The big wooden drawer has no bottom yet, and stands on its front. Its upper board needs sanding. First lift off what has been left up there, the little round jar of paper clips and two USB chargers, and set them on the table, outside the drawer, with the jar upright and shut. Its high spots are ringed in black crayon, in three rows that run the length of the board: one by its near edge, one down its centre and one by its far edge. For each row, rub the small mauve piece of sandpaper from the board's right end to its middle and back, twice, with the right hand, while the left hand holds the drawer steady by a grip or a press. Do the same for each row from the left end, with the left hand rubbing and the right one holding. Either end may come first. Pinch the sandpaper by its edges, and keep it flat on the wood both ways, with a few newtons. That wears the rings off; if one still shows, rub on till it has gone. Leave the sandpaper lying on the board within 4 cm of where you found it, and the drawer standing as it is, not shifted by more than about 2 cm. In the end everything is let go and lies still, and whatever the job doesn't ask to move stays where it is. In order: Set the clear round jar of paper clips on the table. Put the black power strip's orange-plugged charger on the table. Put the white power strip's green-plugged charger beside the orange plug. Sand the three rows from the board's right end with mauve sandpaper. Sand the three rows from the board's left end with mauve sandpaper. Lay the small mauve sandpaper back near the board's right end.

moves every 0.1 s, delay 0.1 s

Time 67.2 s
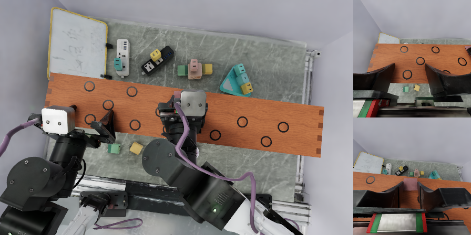C586 R506620271505533594600497496043 L450620265511534593599500488092

R573536489486512473490 L493566478472501510500
R574536489485511474490 L494565478472501510500
R572536489485509474490 L494565478472501510500
R569536489485508474490 L493565478472501510500
R567537489485507475490 L492566479472501510500
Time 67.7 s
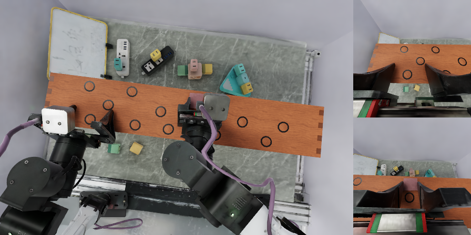C586 R517620269511533594599497490044 L450620265511534593599500488092

R565537488484506475490 L493565478472501510500
R563537488484505476490 L494566478472501510500
R562538488483505476490 L494565478472501510500
R562538487483505477490 L493565478472501510500
R562538486483505477490 L492565479472501510500
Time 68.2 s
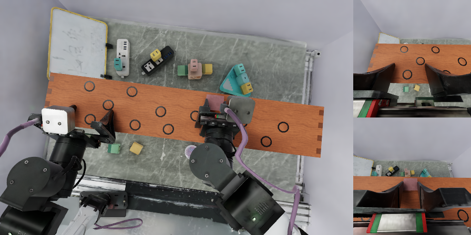C586 R527620268512533594599496488043 L450620265511534593599500488092

R562539486482505478490 L493566478472501510500
R563540485482505477490 L493566478472501510500
R561540484482504478490 L494566478472501510500
R560540483482504479490 L493565478472501510500
R561541482481504479490 L493566478472501510500
